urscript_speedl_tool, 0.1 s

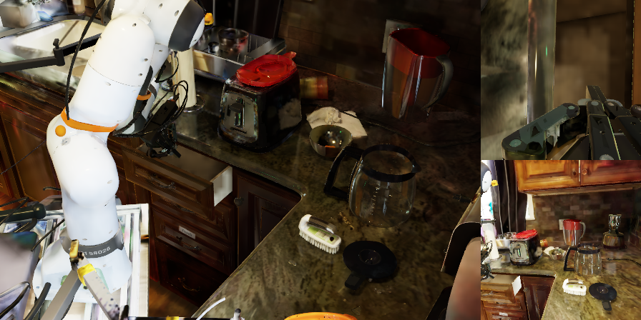R -194 946 1361, 54 82 17, -50 48 -72, 0. Camera 902, 0 58 81, 100 0 0

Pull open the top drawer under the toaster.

speedl(in_tool([-0.007, 0.009, 0.016, 0.00, 0.00, 0.00]), a=5)
rq_move(255)
